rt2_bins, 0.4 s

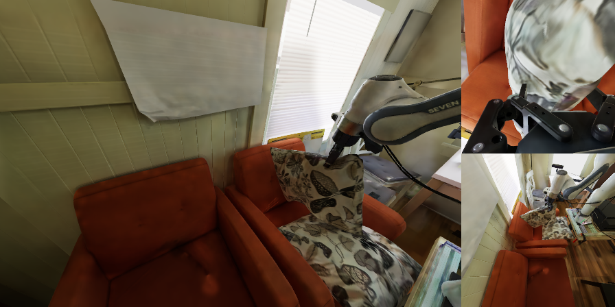R 492 4 200, 17 -16 -97, -29 94 -21, 88. Camera 256 663 548, 73 -45 -52, -50 -86 3

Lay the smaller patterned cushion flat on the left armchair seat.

0 126 137 125 122 127 130 1
